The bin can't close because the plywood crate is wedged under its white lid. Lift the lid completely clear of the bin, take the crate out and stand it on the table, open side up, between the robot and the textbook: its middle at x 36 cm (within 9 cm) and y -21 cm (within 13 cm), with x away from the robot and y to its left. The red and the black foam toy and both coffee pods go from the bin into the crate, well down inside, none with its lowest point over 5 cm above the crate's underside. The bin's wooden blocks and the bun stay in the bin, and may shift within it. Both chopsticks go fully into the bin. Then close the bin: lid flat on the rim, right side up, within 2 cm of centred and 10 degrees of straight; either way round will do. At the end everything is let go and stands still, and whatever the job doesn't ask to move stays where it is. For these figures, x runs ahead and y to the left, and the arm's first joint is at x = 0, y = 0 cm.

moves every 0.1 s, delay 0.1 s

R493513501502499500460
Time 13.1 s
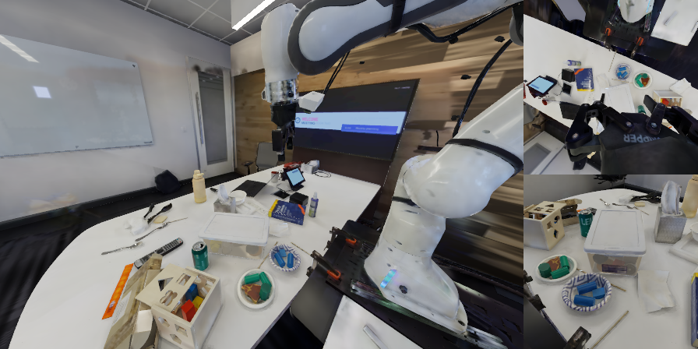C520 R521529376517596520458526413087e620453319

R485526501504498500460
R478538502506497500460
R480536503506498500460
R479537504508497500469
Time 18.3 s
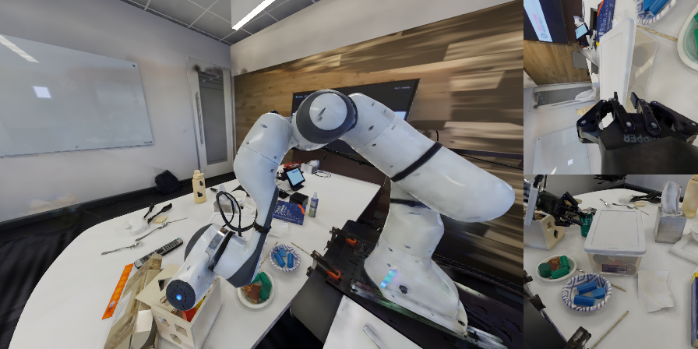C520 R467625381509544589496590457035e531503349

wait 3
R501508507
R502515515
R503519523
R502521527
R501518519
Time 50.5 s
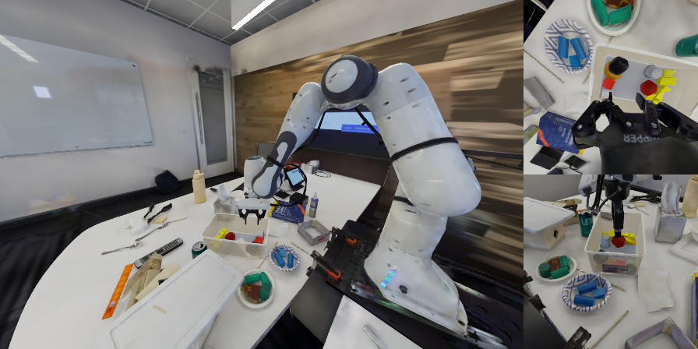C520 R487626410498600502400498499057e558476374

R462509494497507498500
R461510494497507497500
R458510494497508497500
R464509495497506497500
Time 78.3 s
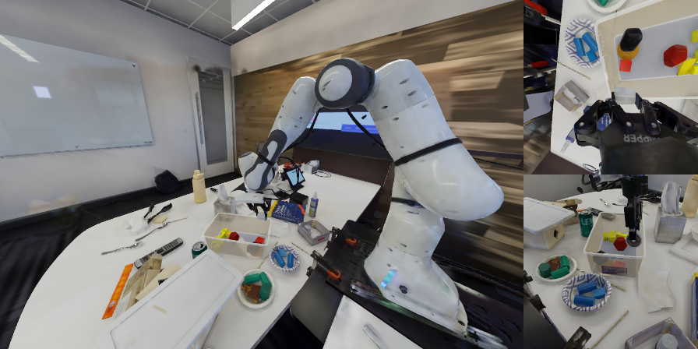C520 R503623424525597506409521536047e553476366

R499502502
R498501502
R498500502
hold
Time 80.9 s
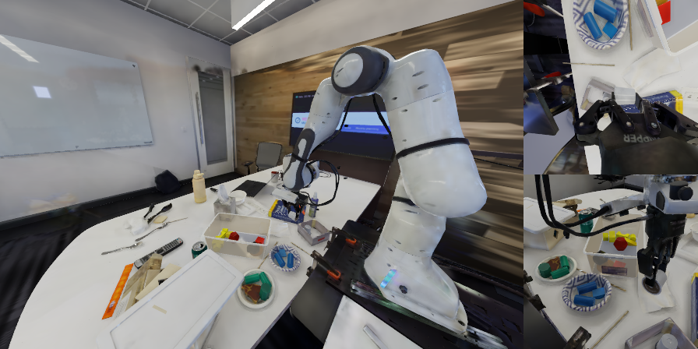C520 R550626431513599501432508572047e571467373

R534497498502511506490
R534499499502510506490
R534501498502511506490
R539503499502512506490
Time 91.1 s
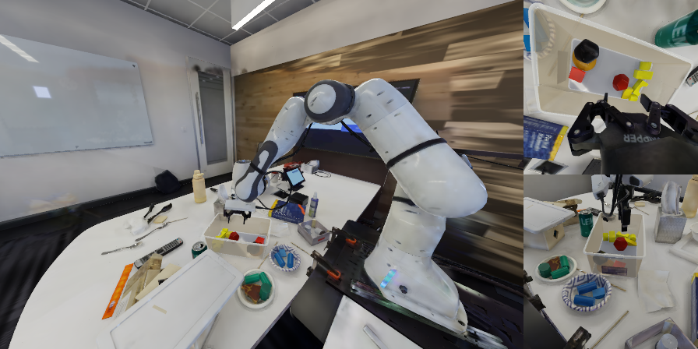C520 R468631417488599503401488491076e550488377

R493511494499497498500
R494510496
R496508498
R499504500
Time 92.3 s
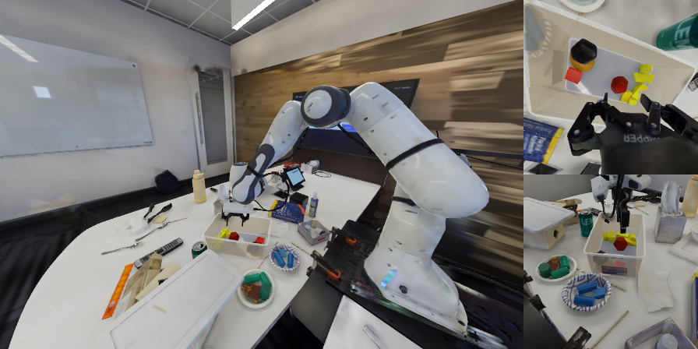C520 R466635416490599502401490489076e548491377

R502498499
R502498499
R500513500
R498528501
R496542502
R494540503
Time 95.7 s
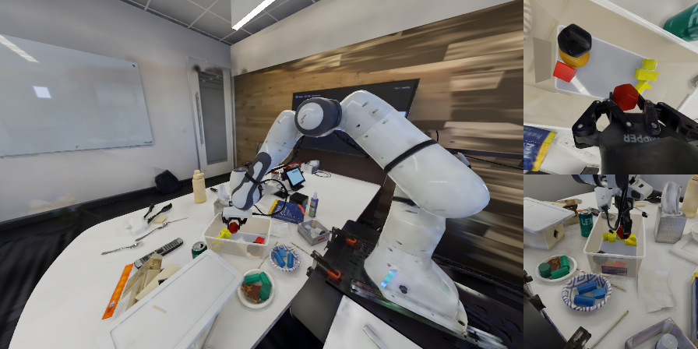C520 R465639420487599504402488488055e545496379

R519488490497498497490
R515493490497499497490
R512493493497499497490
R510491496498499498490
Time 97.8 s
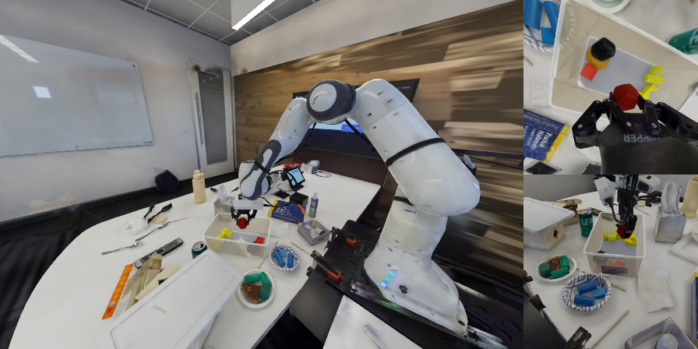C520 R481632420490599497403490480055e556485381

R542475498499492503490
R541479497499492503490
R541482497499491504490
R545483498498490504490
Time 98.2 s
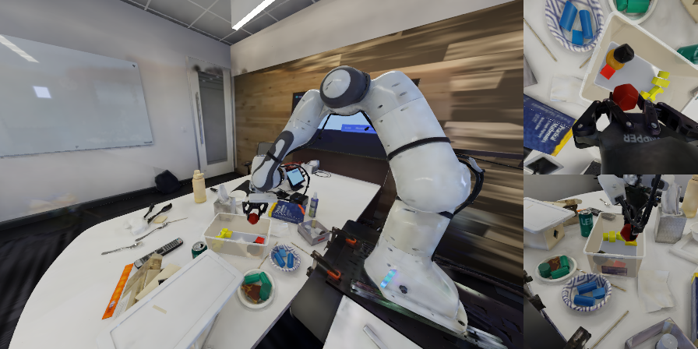C520 R493627421489599493405487472055e567478384

R538485500499492504490
R540486502500491504490
R541486501500490505490
R545486501499489505490
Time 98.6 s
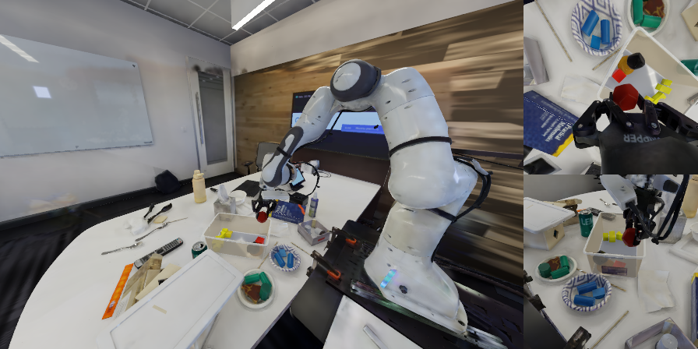C520 R505624422487598488408483463055e576474386

R537487502500491504490
R539488503500491504490
R541489502500490504490
R546489502499489504490
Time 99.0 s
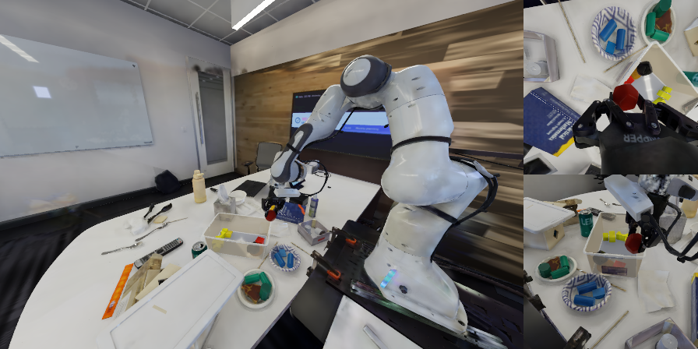C520 R516623423484597484413478455055e585471388

R539490502499491503490
R541492502499491503490
R542493501498489503490
R546494501498488504490
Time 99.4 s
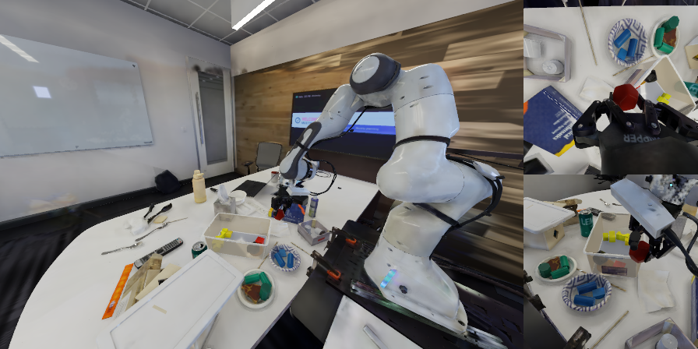C520 R528622425481596481419474447055e594469389

R538494501499491503490
R540497502499491503490
R541499501499490503490
R545501501498489503490
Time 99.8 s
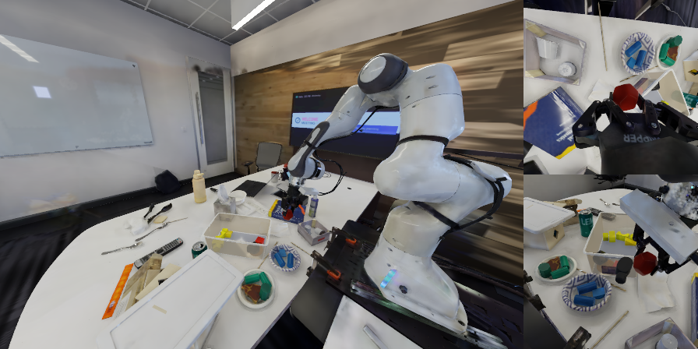C520 R540623426479595477426469440055e602469390

R536501501499491502490
R536505502499492503490
R537509502499491503490
R541513502498490504490
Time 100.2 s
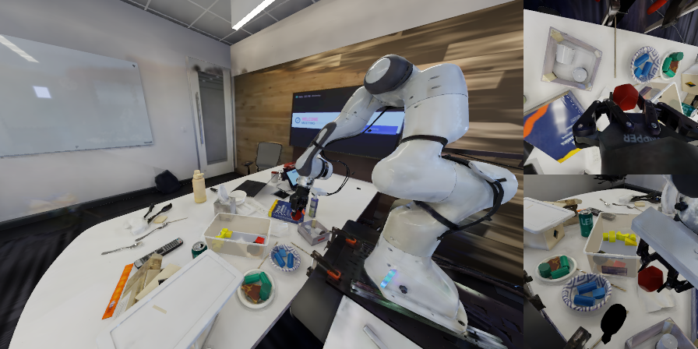C520 R552624426478594474433466434055e609469390

R534513502498492503490
R535518503499492503490
R537522503499492503490
R540525504499491503490
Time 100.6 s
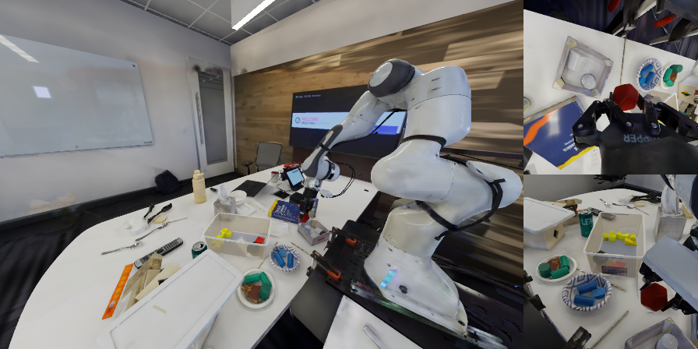C520 R562628426476593470440462430055e615472392

R533521504499493502490
R531526505499494502490
R529529504499495501490
R529531504499496501490
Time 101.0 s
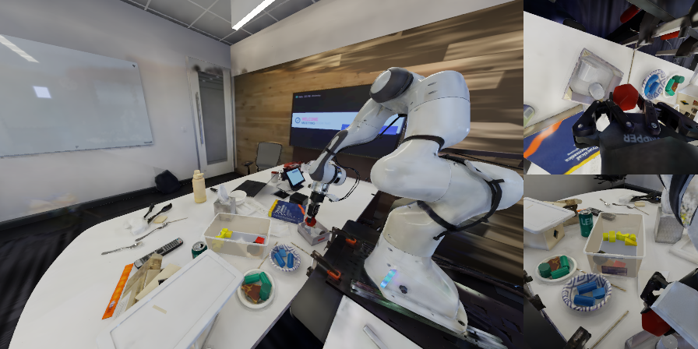C520 R572634426476592468445460427055e620476395

R526530504500497500490
R516528503
R507526502
R501523502
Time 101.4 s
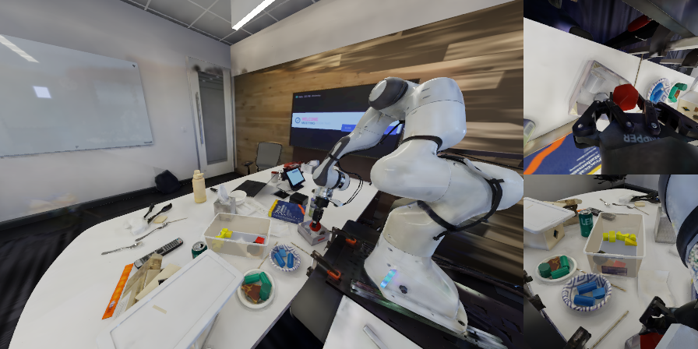C520 R578641424475590465446457427055e624481399

R499521503
R499519504503499499490
R500518505503499499490
R500517505503499498490
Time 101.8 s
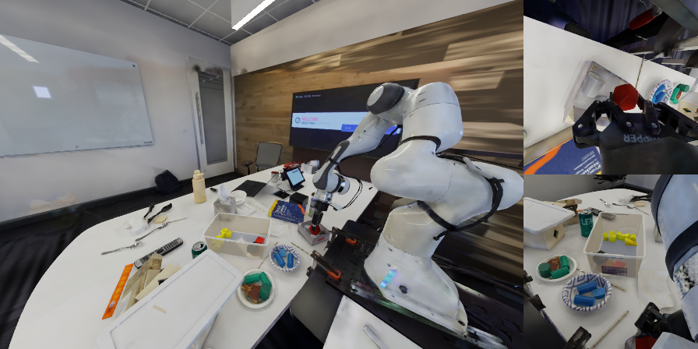C520 R576645423474590465447456428055e624484401

R501517505503499498490
R501517505503499498490
R502514505503499498490
R503511505503499498490
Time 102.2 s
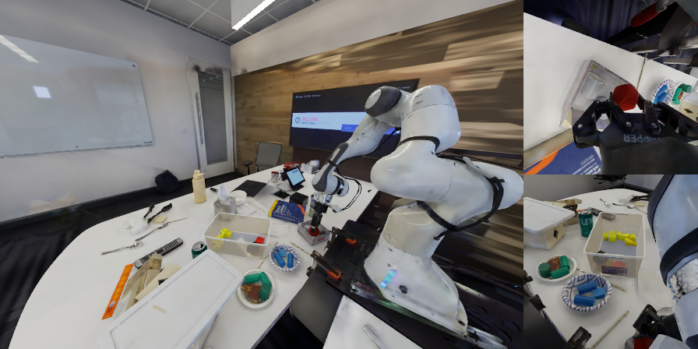C520 R576647422474590465447456427055e624486403

R504509505503499498490
R504508505503499497490
R504508506503499497514
R504508506503499497508
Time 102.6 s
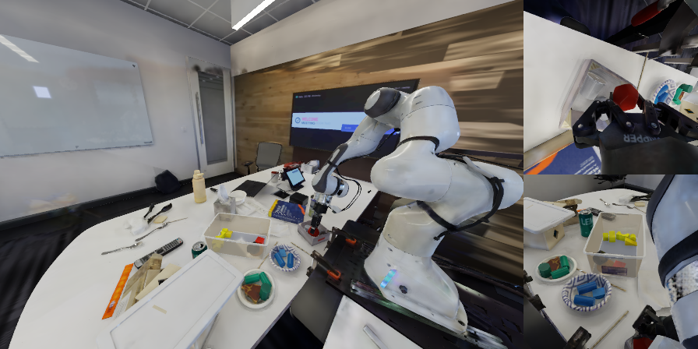C520 R576648423474590466447457427055e624487403

R503507504502499498508
R501504503
R500502502
R500500502
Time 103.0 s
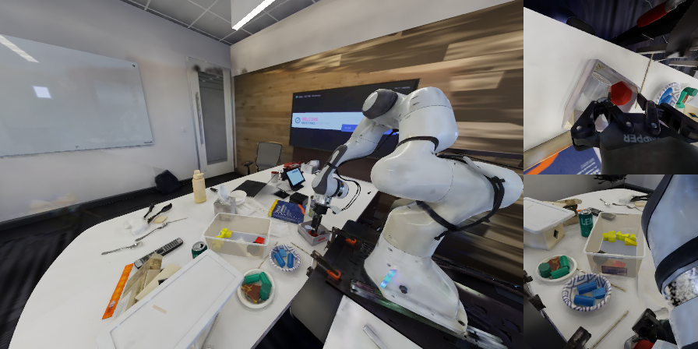C520 R577650423476591467448459425062e623488404

hold
hold
hold
hold
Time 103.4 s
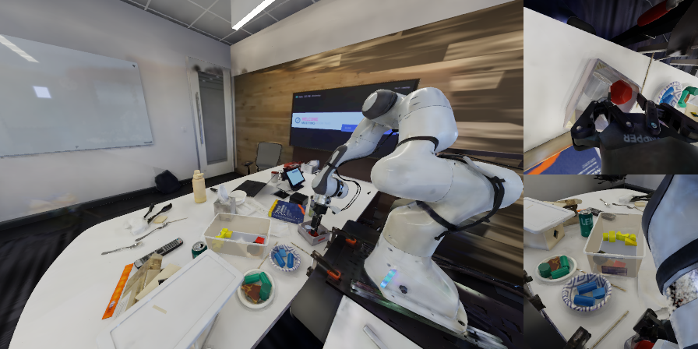C520 R577650424476591467447459426062e623487404

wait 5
R504483505
R508467511
R490453508
R472443500
R460447491499504497500
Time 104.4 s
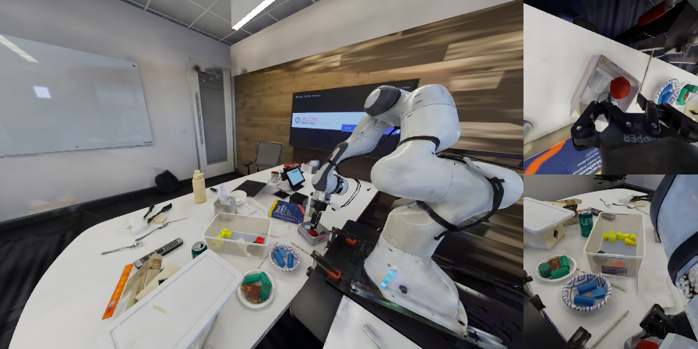C520 R574643428476592469447461425062e621483401

R456456482498508494500
R458465477498510492500
R471475480498508493500
R471481482500511492513
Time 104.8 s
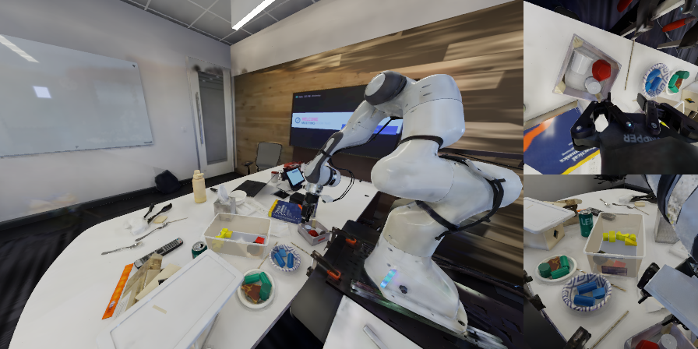C520 R560633425479593470440463429062e614476396

R470485483501514491513
R469488484502515491512
R465491483503516490500
R464493483503518489500
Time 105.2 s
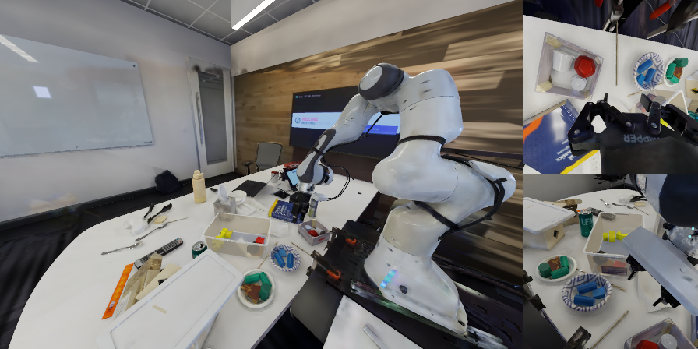C520 R549631421483595473428469438076e604472394

R472494486503516491500
R470494486504517490500
R470495487504519490500
R477495490504516491500
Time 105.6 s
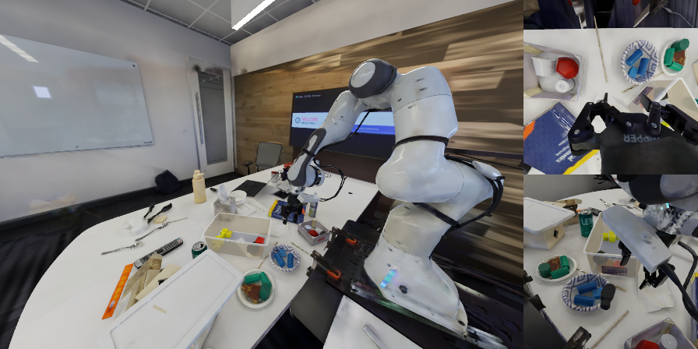C520 R537631417489597478416479450076e592471390

R472494489504517491500
R468494490505519491500
R474494494504516493500
R469494492504517493500
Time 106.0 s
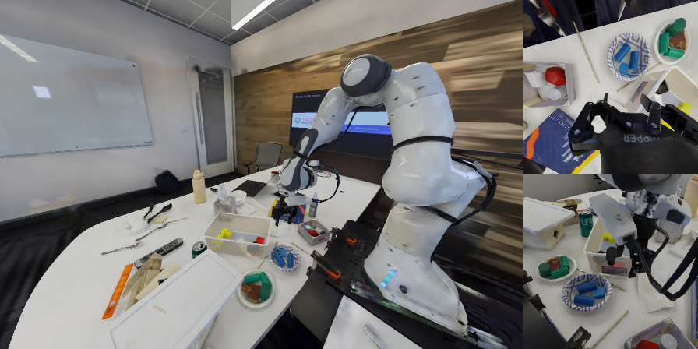C520 R528630413494598483408489464076e580470385

R467495491505519492500
R473496493504516493500
R469496491504516493500
R467496490504517492500
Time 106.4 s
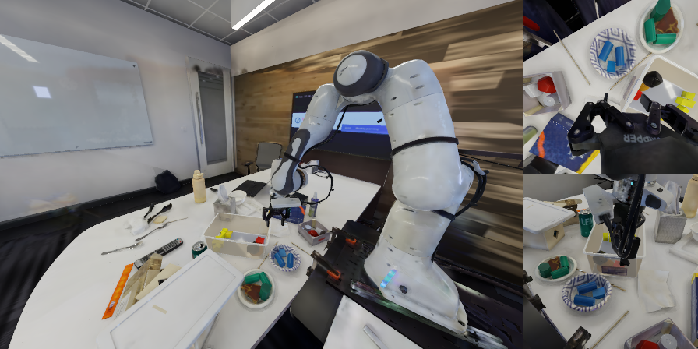C520 R517629409498599489402496479076e571470379

R473497492504515492500
R470499490503515492500
R468501489503516491500
R468503489503516491500
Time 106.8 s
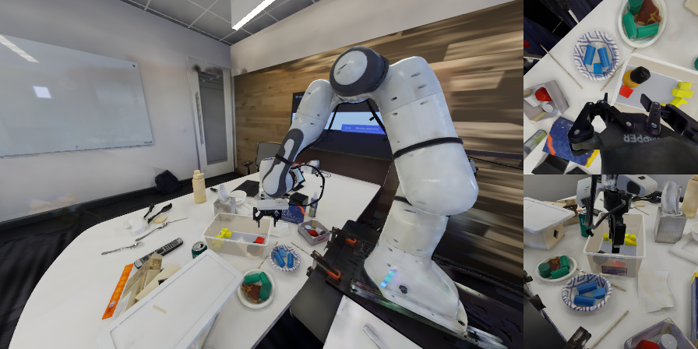C520 R506627406502600494400501495076e563471372

R470506490503513492500
R475508492502510493500
R481509495501508494500
R487509498501507494500
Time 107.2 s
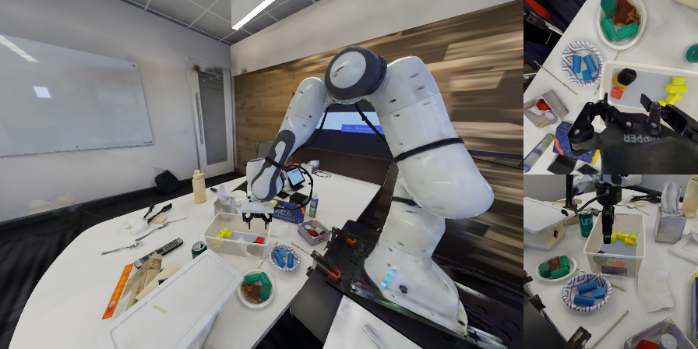C520 R496628402505600498400505507076e557473367

R491508500501506495500
R494507500500504495500
R495506499500504495500
R496506499500503495500
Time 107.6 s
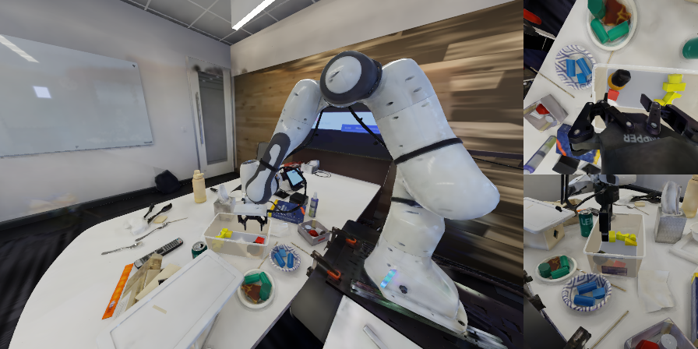C520 R492629402507600499401507512076e553475365

R496505498500503495500
R496505497499503496500
R498505498499502496500
R501504500499502496500
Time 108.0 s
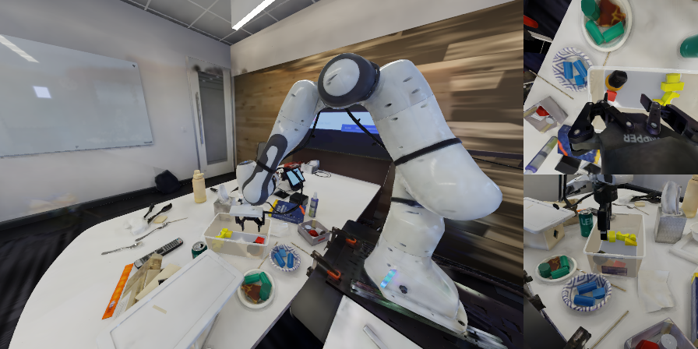C520 R489629401507600500401507515076e552477365

R504504500499501496500
R505504500499501496500
R506503500499501496500
R506503500498500496500
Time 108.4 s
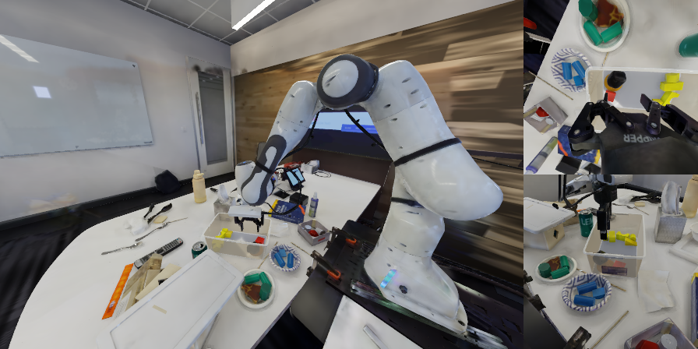C520 R489630401508600500402508515076e551477365

R504502500499500497500
R502502500
hold
hold
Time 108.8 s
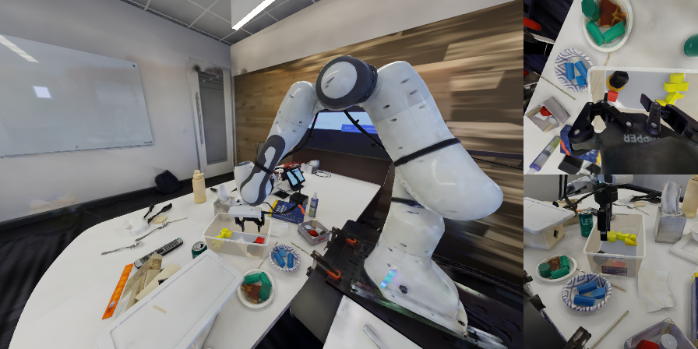C520 R490630401511599499402511516076e551478365

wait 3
R501513495
R502527490
R503540486
R501538488
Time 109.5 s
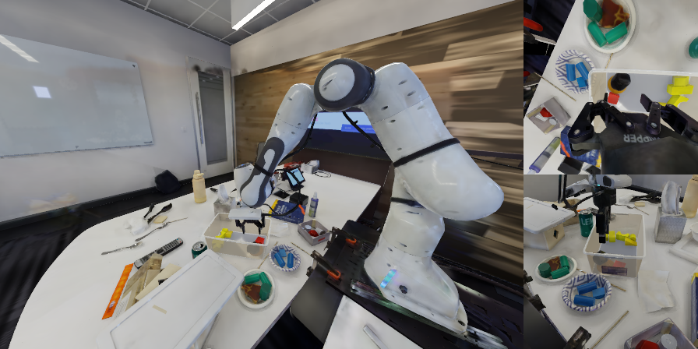C520 R492635398513599498402513515076e549480365

R499542493
R498544498501501503500
R498545501501501503500
R497533503501501504500
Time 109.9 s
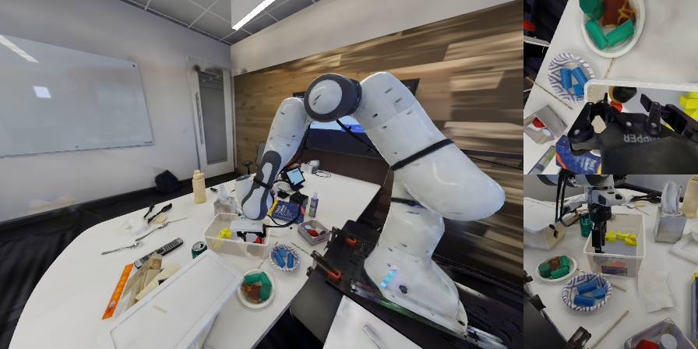C520 R493647396514599498402514514076e544487366

R495521503501501504500
R493509503501501504500
R493502502501501503500
R494499502501501503500
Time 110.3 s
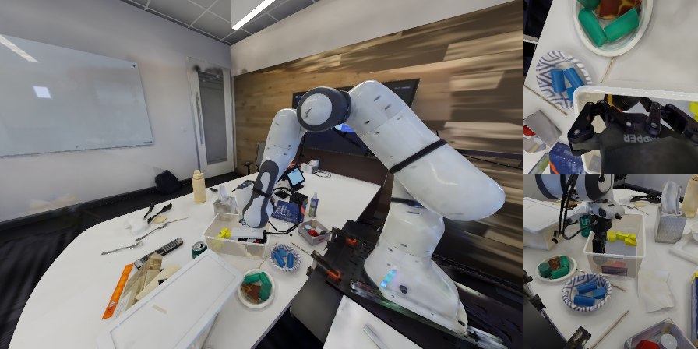C520 R493652396513599499402514514076e541492367

R495499501500501503500
R497500500500501503460
R499501500500501502460
R501501499500501501460
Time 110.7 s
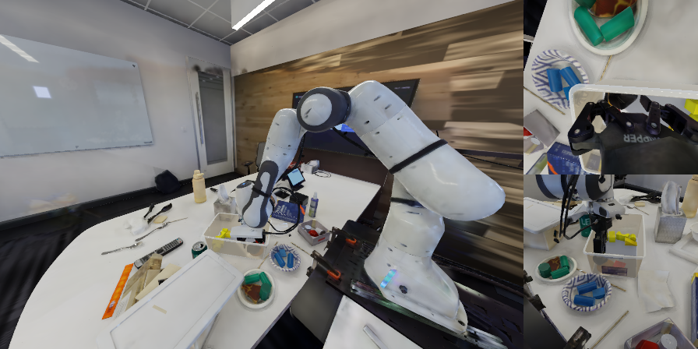C520 R492652397511599499402511514065e541492367

R502501498499501501460
R503501498499501500460
R503501498499501500460
R503501498499501500460
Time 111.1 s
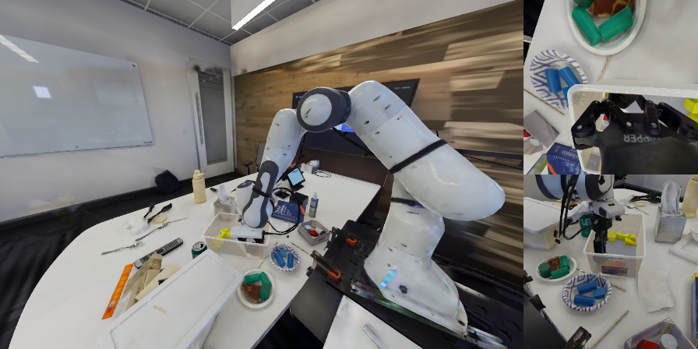C520 R492652397511599500402511515059e541492367

R502501498
R502501498
R502500498
R502500498
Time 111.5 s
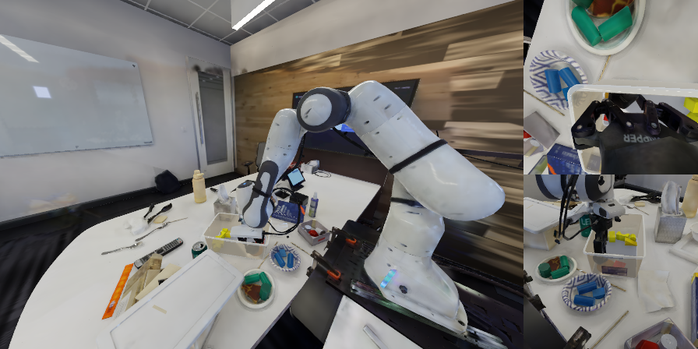C520 R492652397510599499402510516059e541492367

R501480498
R500460498
R506439503
R511421507
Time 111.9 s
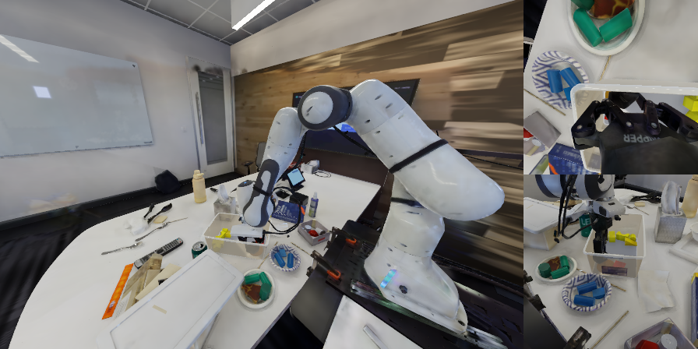C520 R492648397510600499402510516059e544488367

R512432506
R512451504
R509471500499497499490
R506486498499497498490
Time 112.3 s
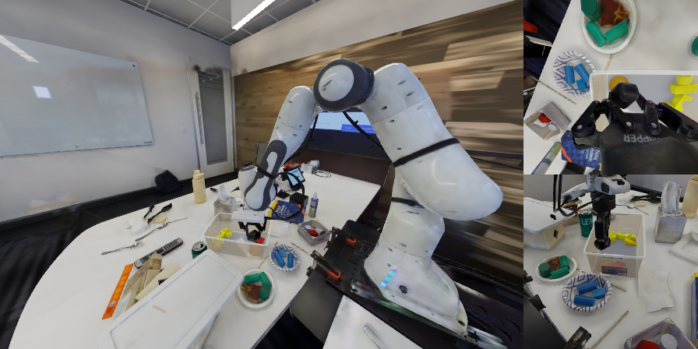C520 R494633399509600499402509518059e550478365

R504491498499497498490
R501492500500497499490
R499491501
R499491501
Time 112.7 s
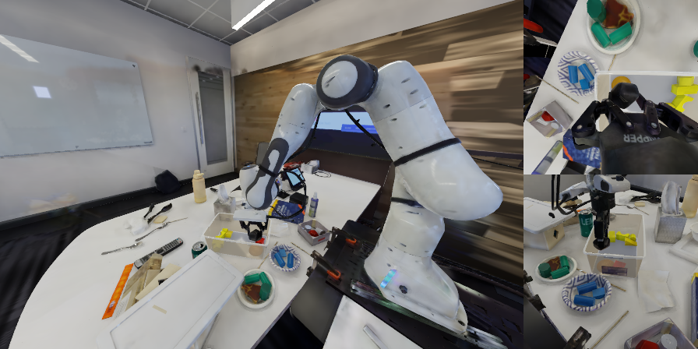C520 R495633399510600499402510516059e552477365

R499493500
R500496500
hold
hold
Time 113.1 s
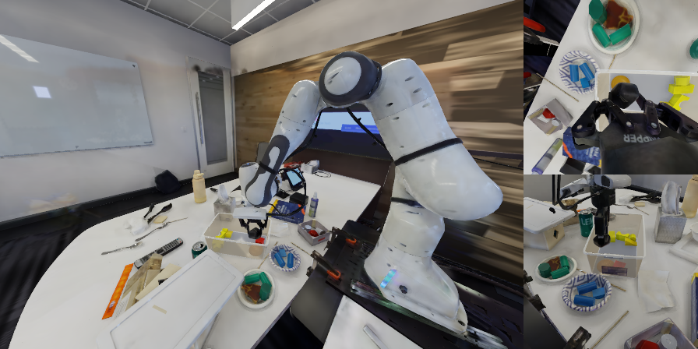C520 R495631399510599499402510515059e552476364

R501502500
R500502501
R499501502
R499501502
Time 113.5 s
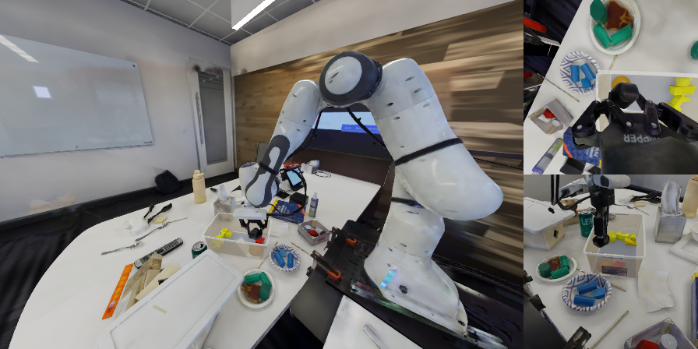C520 R495631398510599499402510515059e552476364

R499501502
R499501501
R498501501
R498501501
R498501501
R514486510
R530471519
